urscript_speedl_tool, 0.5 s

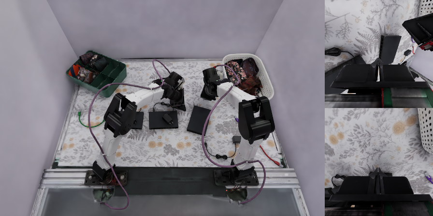R 222 885 606, 7 84 53, 94 13 -31, 0. L 100 886 535, 56 82 15, 83 -53 -18, 0. Camera 950, -2 85 52, 100 2 0

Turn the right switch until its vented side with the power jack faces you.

speedl(in_tool([-0.103, 0.054, -0.080, 0.40, -0.03, -0.23]), a=5) # right
rq_move(255) # right
speedl(in_tool([-0.003, -0.022, 0.042, -0.06, -0.02, 0.00]), a=5) # left
rq_move(255) # left
